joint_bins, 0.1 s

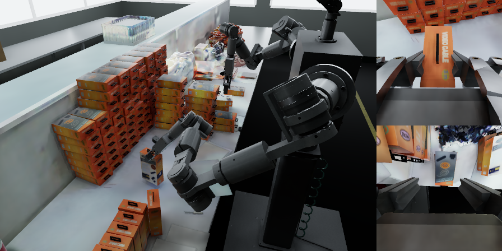R joints 124 -47 -81 -113 68 139 44, 333 -476 272, 2 1 -100, 0 -100 -1, 74. L joints 37 76 -19 -89 -19 74 -72, 575 124 164, 58 -19 -79, -32 -95 0, 39. Camera 123 1049 942, 24 -82 -51, -96 -28 0

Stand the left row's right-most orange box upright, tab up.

128 128 128 128 128 128 128 255 121 122 131 139 107 102 159 119
